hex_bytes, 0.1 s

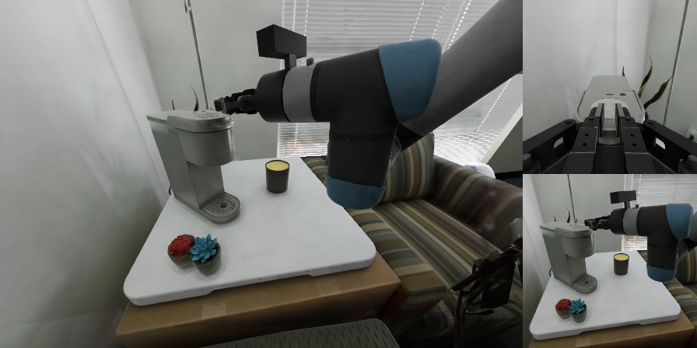R -74 46 365, -80 13 59, 59 0 80, 14. Camera 378, -1 50 86, 100 2 0

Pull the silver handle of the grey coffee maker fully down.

8308037408017DD806591
